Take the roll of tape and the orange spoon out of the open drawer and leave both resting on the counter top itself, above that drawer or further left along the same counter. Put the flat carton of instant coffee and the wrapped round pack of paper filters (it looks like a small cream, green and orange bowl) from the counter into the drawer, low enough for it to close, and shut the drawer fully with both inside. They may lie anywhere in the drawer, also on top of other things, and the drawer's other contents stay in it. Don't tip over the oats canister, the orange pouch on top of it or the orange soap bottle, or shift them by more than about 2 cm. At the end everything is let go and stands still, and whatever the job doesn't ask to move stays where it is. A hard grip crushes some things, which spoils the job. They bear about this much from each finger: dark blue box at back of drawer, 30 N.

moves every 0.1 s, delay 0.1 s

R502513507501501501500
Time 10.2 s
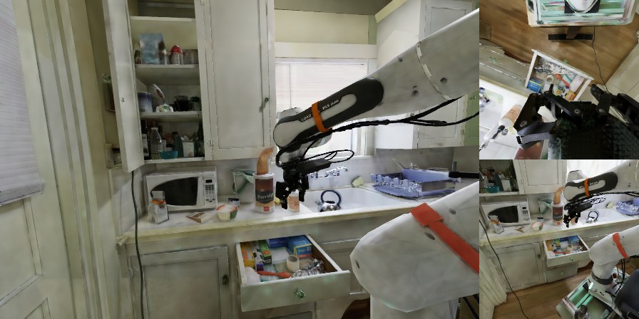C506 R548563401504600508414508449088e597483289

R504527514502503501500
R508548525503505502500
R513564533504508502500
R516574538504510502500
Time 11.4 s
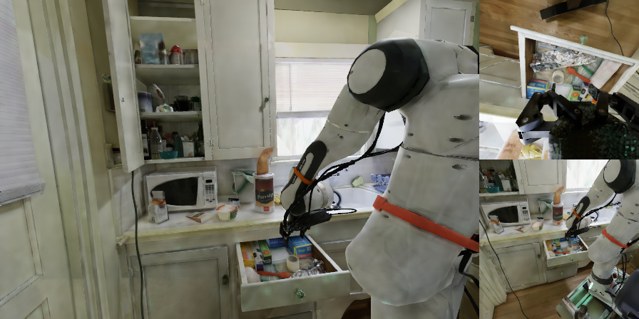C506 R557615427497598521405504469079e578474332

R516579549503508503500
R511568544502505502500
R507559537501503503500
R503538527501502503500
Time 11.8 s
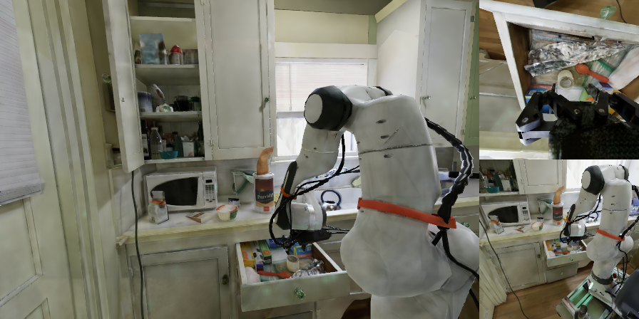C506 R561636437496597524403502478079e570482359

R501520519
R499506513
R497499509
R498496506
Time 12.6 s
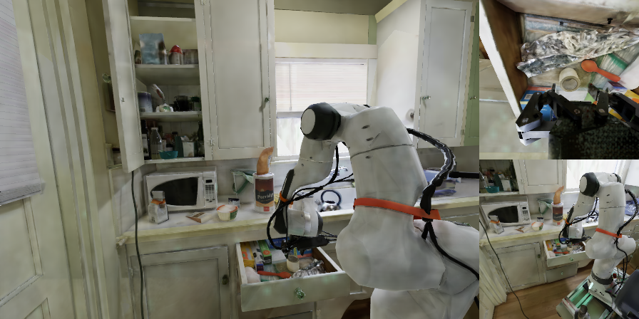C506 R562643442494597525402500479078e572489371

hold
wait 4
R500510501
R499521502
R499528503
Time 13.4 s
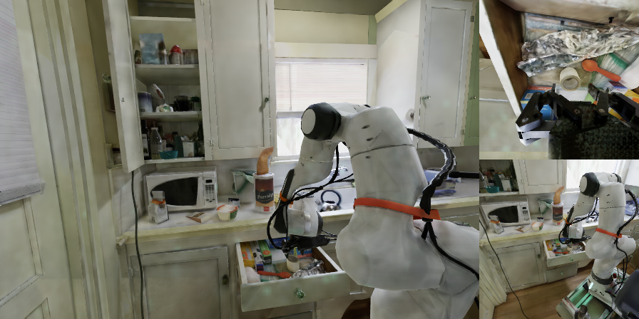C506 R562644443494597526402500479078e573489371

R499533505
R499530507
R499526508
R499518507
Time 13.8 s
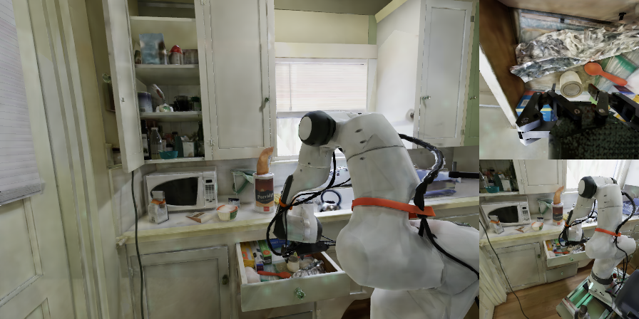C506 R562650443495597525402500480078e573494377

R499512505
R499507504
R499504503
R500504502500499500460
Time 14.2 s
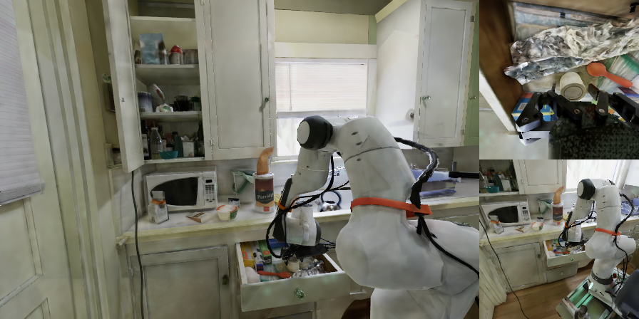C506 R561653444495597525402500480078e573496380

R500504501500499500460
R500504501500499500460
R500503501500499500460
R500503501500499500460
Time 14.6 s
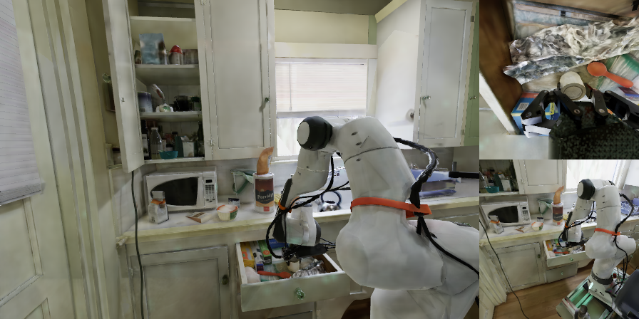C506 R561654444495597525402500479058e573497380

R500503500500500500460
R500503500500500500460
R500503500
R500503500
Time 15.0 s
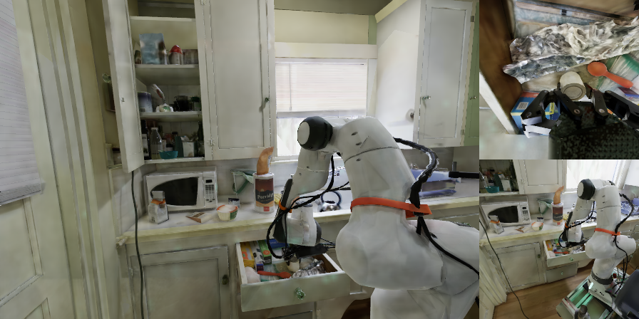C506 R561654445494596526402500478058e573496380

R500503500
R500503499
R500503499
R500503499
R500503499
R500503499
R500503499
R500502499
R496489500
R491475500
R480452502
R470429503499499500490
R461410503
R455399501499500501490
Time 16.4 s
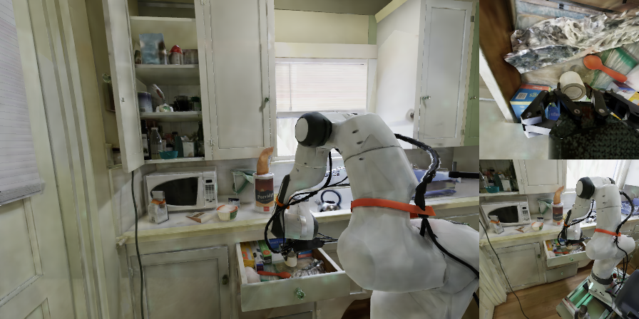C506 R558646448495596526403502476058e569492374

R452398498
R454402497498500502490
R455410503498501502490
R455417511498502502490
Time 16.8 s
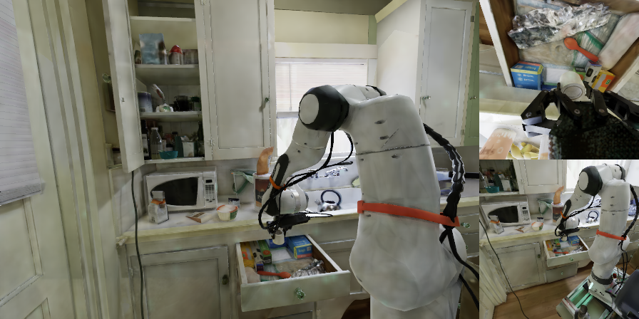C506 R543619452495596526404502473058e565481355

R452432527498503502490
R449446540498503501490
R449469554498504501490
R449488565498505500490
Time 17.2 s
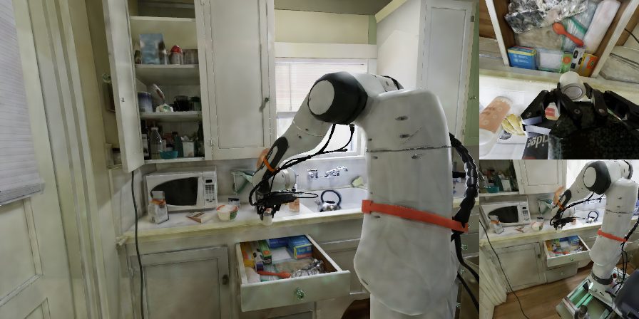C506 R530599462493596527404501473058e566479350

R451504567497505500490
R452513567497505500490
R461516551497504501490
R469514536497504501490
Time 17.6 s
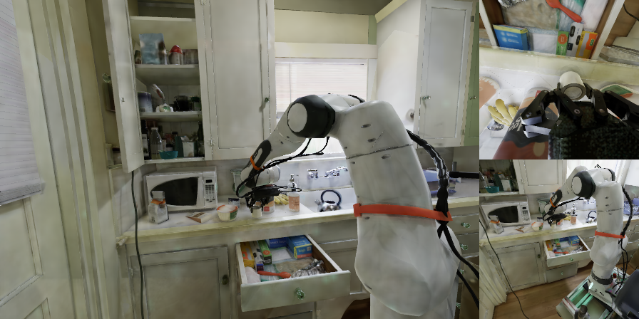C506 R519600481495596528403502476058e558486362

R480510518497503502490
R486505507497503502490
R490499499497503502490
R492499494497503502490
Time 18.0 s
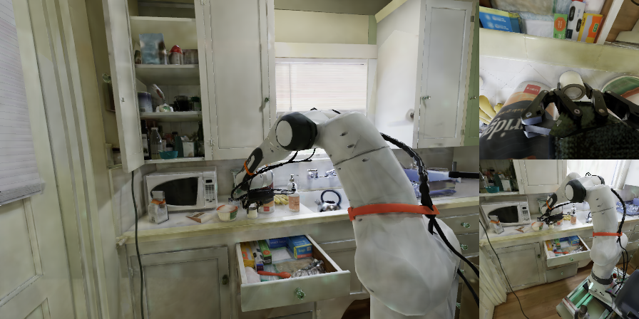C506 R515605489496596528403503477058e553493370

R492499492497503502490
R493499492497502502490
R493499492497502502515
R493499492497502502515
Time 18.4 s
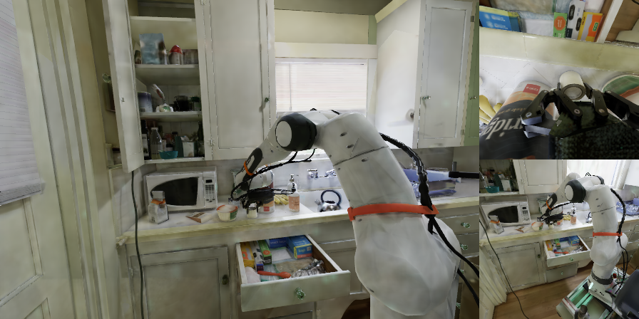C506 R515605489496596528403502477058e552493370

R493499492497502502515
R494497494498501501509
R496494498
R499493500
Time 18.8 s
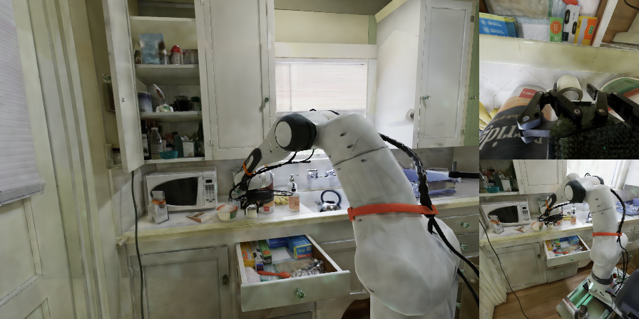C506 R513606487495597525402500479073e552493371

R500494500
R501495499
R501497499
R501497498
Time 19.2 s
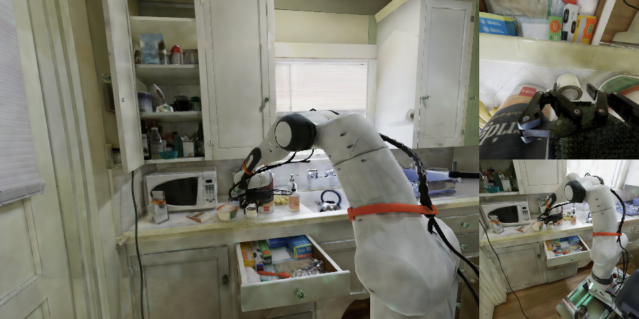C506 R513605488495597525402500479073e552493371

R502498498
R502498498
R502499498
R502500498
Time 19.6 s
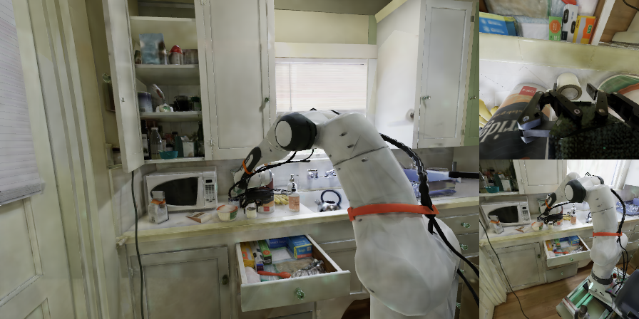C506 R513605488495597525402500479073e552493370

R502501498
R502501498
R501501498
hold
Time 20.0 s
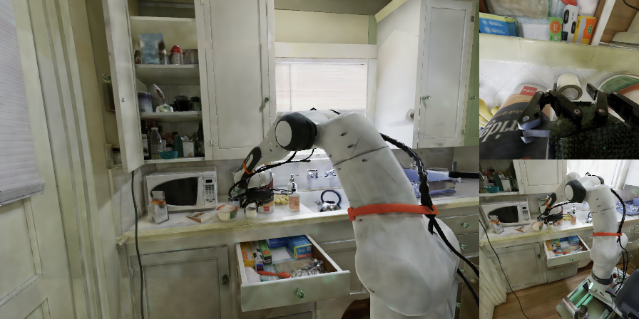C506 R513605488495597525402500479073e552493370

hold
hold
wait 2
R500486500
R501472499
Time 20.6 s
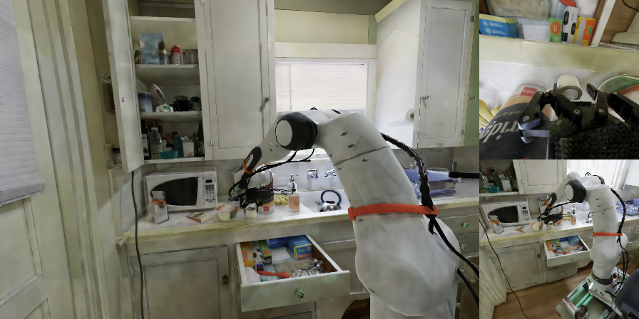C506 R513604487495597525402500479073e553492369

R499463497500499500500
R497458495500498500500
R480464496500493499500
R463472497501488499500
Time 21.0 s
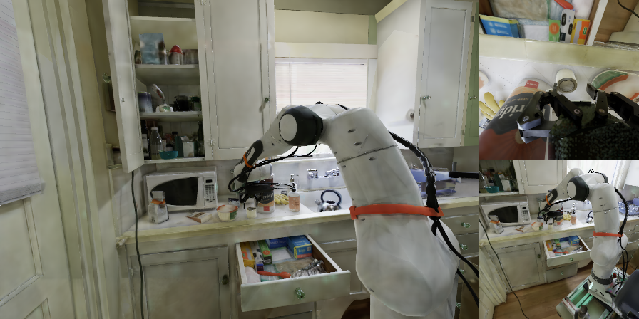C506 R512595486493596526402499478073e554490366

R441483499501482499515
R426491501502478499515
R418497505502476499513
R415502509502475499500
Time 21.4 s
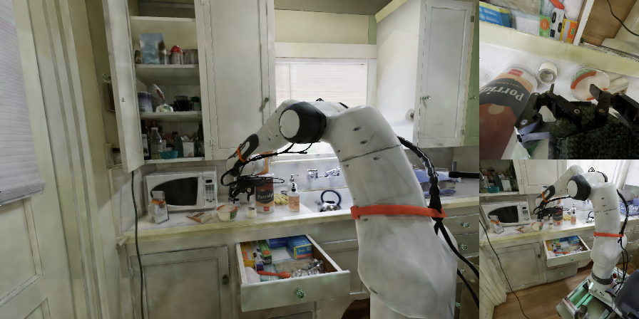C506 R495587483488596526407498464086e552489364

R415507513502475499500
R415510516502476500500
R414514517503477500500
R413517518503477501500
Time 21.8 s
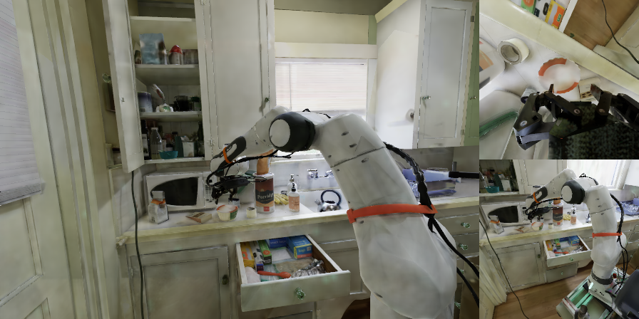C506 R471586482482595525418499443088e545496369

R418527518503478501500
R424536518503480501500
R446542519502485501500
R465545519502490500500
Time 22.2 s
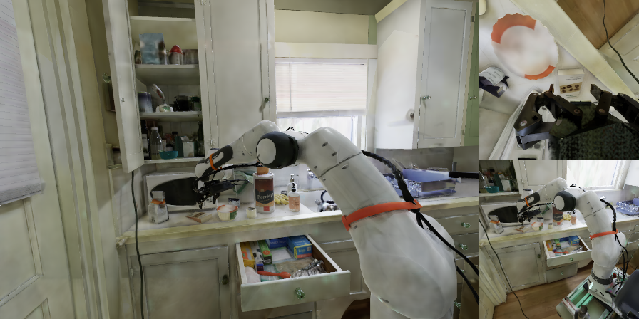C506 R447592482476594522431499428088e536508375

R483533519501494500500
R492519518502496500500
R495506516502497501500
R496501514502497501500
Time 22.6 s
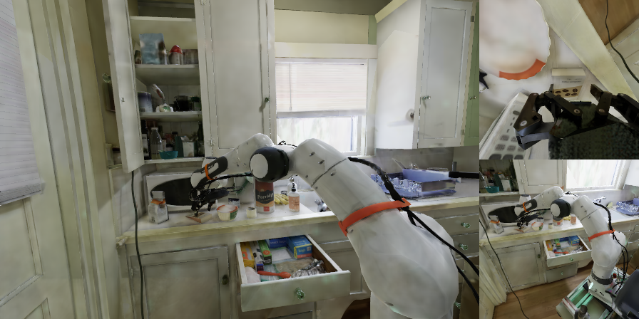C506 R442602483475595521435499424088e532517379

R498501512
R499503511
R499505509
R499504507
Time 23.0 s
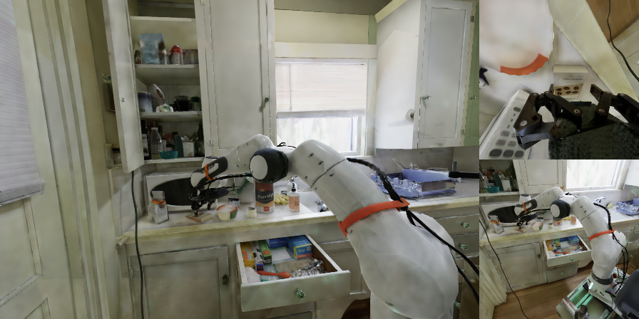C506 R441601485474594522436500423088e532518380

R499502504
hold
R499498499
R500498498
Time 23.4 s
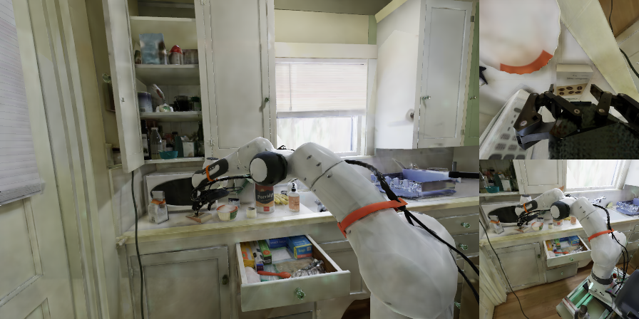C506 R441603487473594522437500423088e532520381

R501499498
R501500498
R501500498
R501500498
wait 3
R502501498
R503502497500501500500
R503508497
R502513497
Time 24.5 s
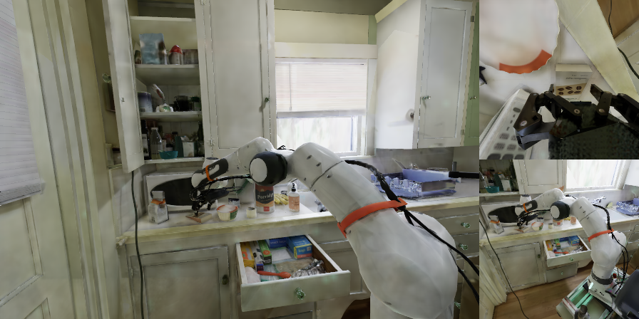C506 R441603487474594521437500422088e532521382

R501515498
R500517500
R499518502
R498519503
